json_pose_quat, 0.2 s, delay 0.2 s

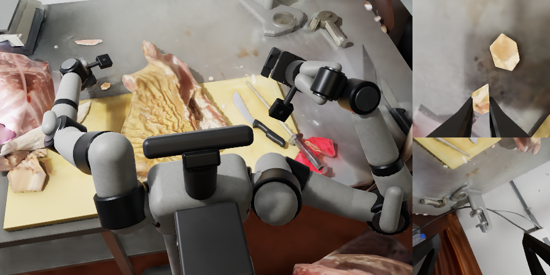R 278 -245 378, 78 1 -63, 29 88 38, 89. L 652 306 36, 40 -6 -92, -86 -37 -35, 17. Camera -364 48 1040, 58 -9 -81, -16 -99 0
{"right": {"position": [0.278, -0.245, 0.378], "rotation": [0.417, 0.218, 0.875, 0.112], "gripper": 0.089}, "left": {"position": [0.652, 0.306, 0.036], "rotation": [0.091, -0.806, 0.556, -0.185], "gripper": 0.017}}

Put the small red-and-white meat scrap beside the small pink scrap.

{"right": {"rotation": [0.418, 0.218, 0.875, 0.112]}, "left": {"position": [0.654, 0.303, 0.024], "rotation": [0.089, -0.806, 0.554, -0.186], "gripper": 0.000}}
